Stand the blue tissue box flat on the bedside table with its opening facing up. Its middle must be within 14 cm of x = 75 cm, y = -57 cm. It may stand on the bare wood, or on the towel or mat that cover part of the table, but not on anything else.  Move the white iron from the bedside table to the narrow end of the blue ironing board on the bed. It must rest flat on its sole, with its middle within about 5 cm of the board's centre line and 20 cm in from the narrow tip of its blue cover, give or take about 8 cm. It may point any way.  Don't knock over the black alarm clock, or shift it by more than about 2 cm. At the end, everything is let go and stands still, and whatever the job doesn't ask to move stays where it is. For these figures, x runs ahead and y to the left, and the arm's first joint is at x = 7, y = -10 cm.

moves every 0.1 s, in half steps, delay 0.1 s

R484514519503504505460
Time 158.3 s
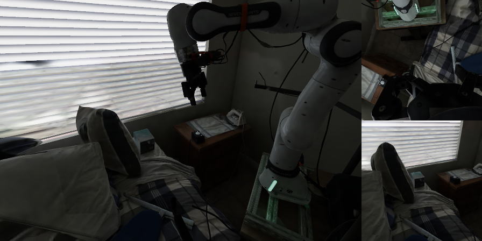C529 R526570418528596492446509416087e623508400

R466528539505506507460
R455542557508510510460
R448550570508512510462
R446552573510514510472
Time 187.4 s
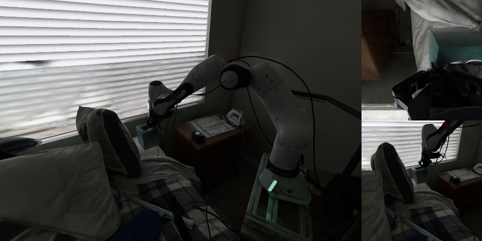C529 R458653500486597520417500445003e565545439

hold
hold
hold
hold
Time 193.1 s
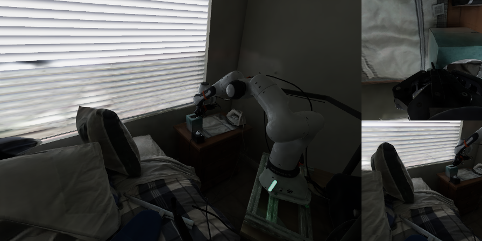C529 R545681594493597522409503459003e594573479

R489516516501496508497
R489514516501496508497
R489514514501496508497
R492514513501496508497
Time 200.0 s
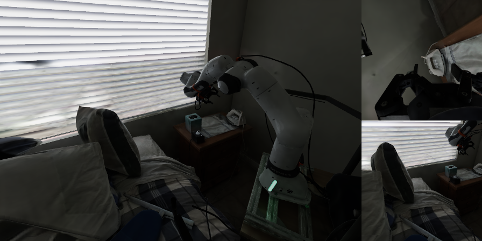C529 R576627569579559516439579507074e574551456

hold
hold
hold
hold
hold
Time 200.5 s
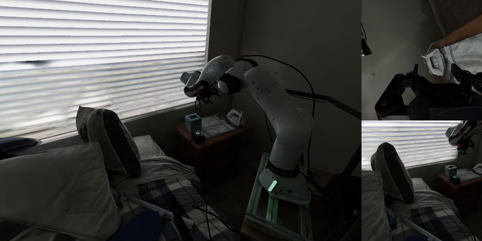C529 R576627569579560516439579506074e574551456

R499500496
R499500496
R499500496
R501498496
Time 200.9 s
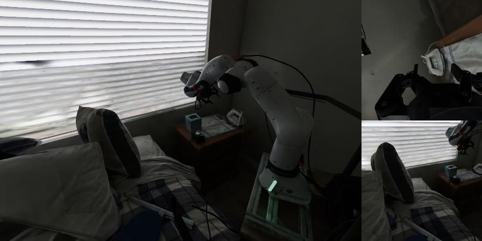C529 R576627569578560516438579506074e574551456

R501500496
R503500496
R503502496
R503502494
R503502496
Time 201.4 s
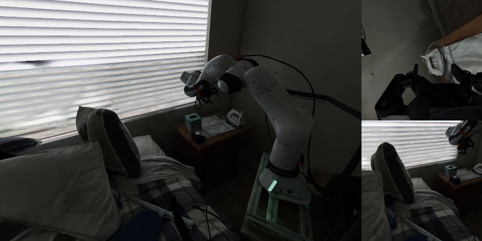C529 R576627569578560516438578506074e574551456

hold
hold
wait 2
R515516517499492508500
R530532536497484518500
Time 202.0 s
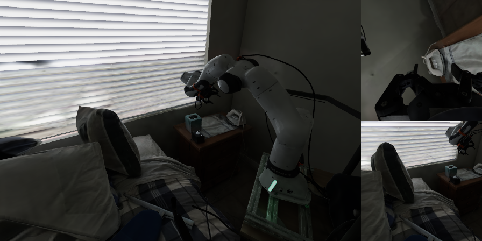C529 R576628569578561516438578505074e576550457

R548546550496478524500
R559550554493476529500
R562552552492476531500
R558550549492474531500
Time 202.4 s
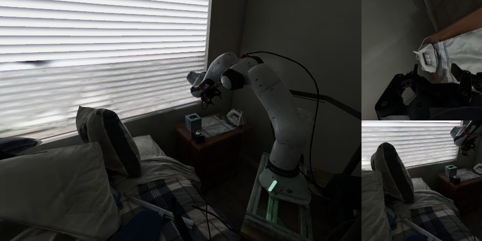C529 R584636580565572525427568494074e582546459

R552550548492474531500
R550552546492474531500
R549554546490476531500
R550556548490476533500
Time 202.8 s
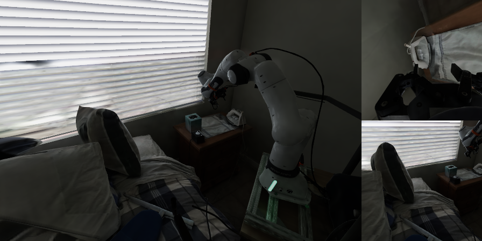C529 R591643587551580530420558483074e590543462

R550556550490476533500
R553556555490476533500
R555558555492478531500
R554560559493478529500
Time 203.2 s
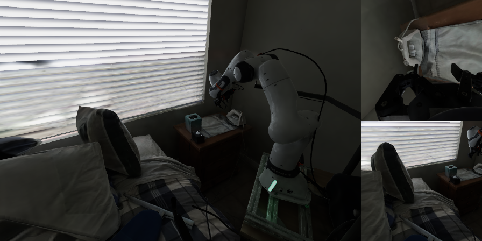C529 R599649594533589532415543470074e600544468

R556566561493480525500
R557572565494482521500
R560574570495486517500
R561576574497488516500
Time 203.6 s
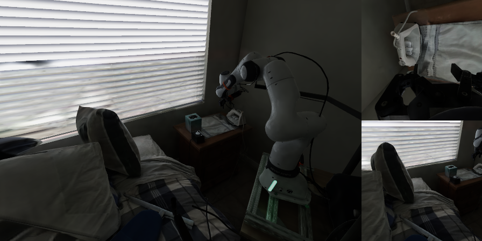C529 R607656600519593532414532460074e610547473

R560574574498494510500
R555570567499498506500
R548562562
R530550546
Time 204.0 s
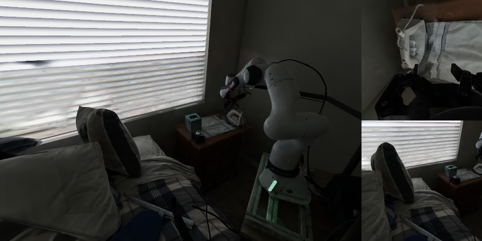C529 R616662607515593532415529457074e616555478

R525546539
R524542533
R525540531
R527540527
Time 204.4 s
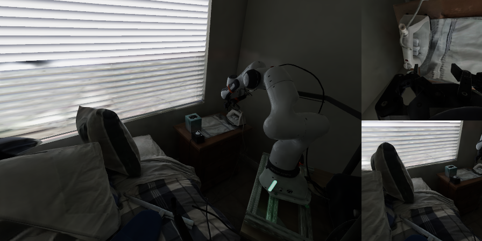C529 R618665611515593534415529457074e618560481

R526540523
R527540521
R525540519
R523538518
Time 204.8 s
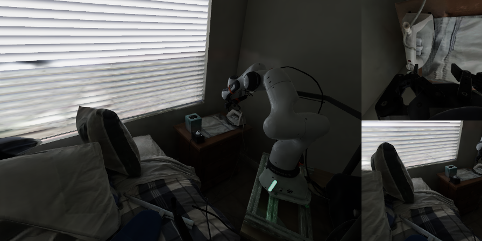C529 R621666613515593534415529457074e619563482

R519536516
R514532513
R510530510
R509530508
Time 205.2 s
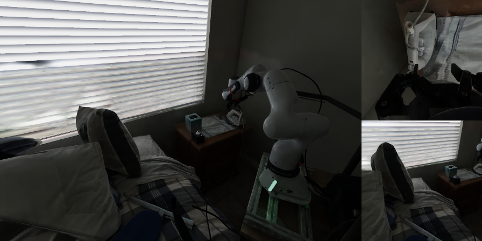C529 R622667614515593534415529457074e619565483

R509530506
R508524510
R508512514
R506498513
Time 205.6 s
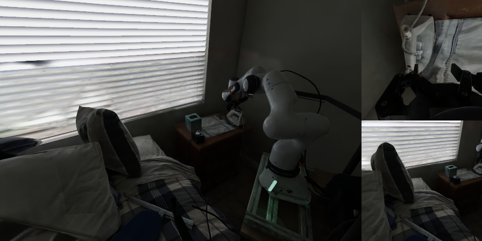C529 R623672614514594531414527457074e620568483

R504490511
R503486507
R502490500
R500496498
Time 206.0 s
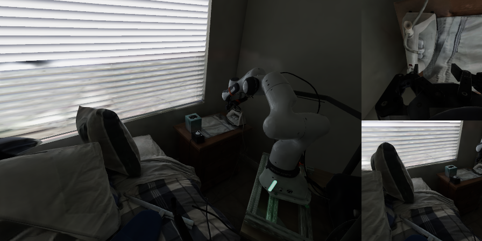C529 R623671615514594532414528457074e620570484

R499500494
R499500494
R499500494
R499500494
R499500494
R499500494
R499500494
R499498496
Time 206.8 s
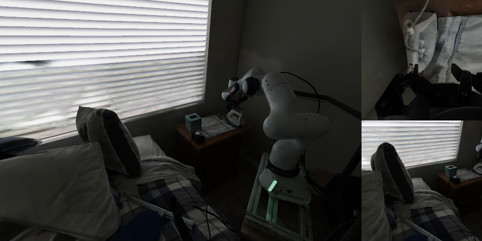C529 R623671615515594532414528457074e619570484

R501498496
R500496498
R500496498
R498494498
R498496498
hold
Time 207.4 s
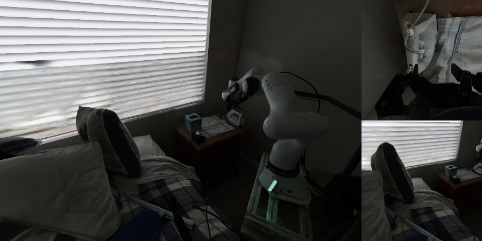C529 R623671615515594531414528457074e619569484

hold
hold
hold
hold
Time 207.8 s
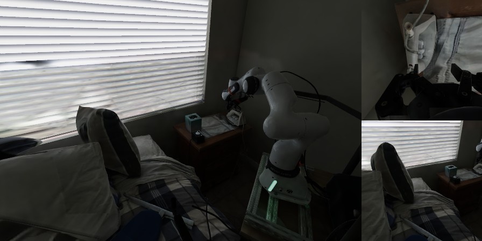C529 R623671615515594531414528457074e620569484

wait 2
R514506515504498501500
R528512525508498501500
R542520534510498502500
R553528542512496502500
R554534547512494502500
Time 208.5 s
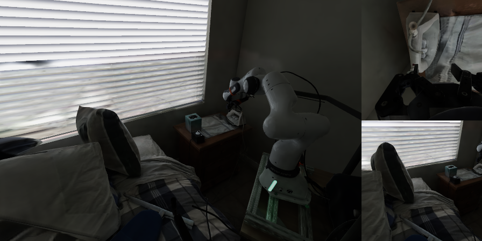C529 R628671617514593535414529458074e622571484

R551538552512494502500
R539542552510494502500
R530544548508494501500
R515536539506494501500
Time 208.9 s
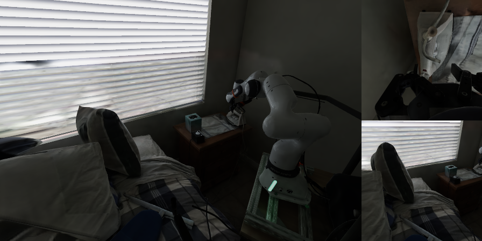C529 R635676620515591538414531459074e624576485

R512536535506494503500
R509534530504496503500
R511532528504496503500
R510526524
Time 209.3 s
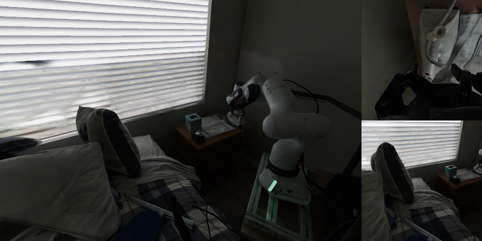C529 R636679622514591539414531459074e625582486

R510526522
R510526520
R511526518
R511530516
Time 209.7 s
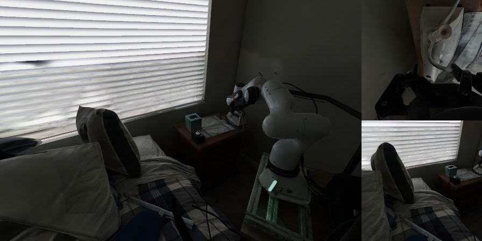C529 R636681623514591540414531459074e626586486

R511526516
R510522514
R508516514
R506512511
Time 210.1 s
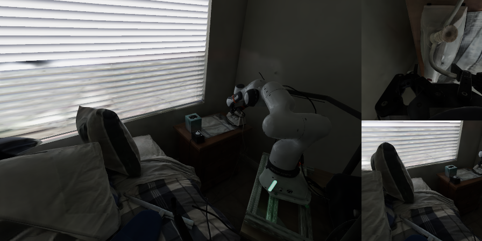C529 R637683624514591540414532459074e626589486

R504510509
R505510507
R506504511
R505492517
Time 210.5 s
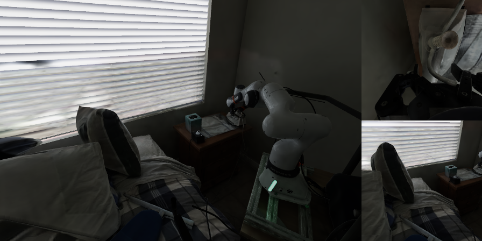C529 R638687623513592538415530457074e627591486

R502480521
R499480516
R498482512
R497486508
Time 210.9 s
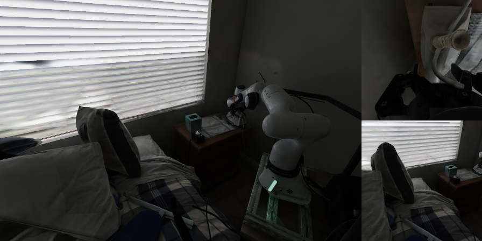C529 R638685625513591539415530458074e628594486

R498492502
hold
hold
hold
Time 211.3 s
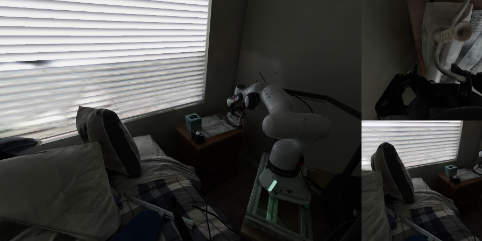C529 R638684626513591540415530458074e627594486

hold
hold
hold
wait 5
R500496500
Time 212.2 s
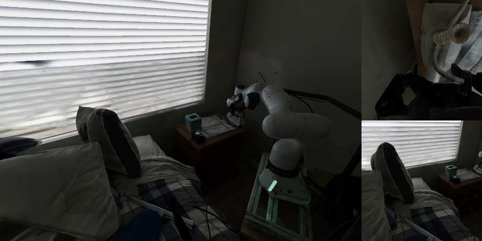C529 R638685625513591540415530457074e627594486

R502496500
R500496500500500500460
R502496500500500500460
R502496500500500500460
R500498500500500500460
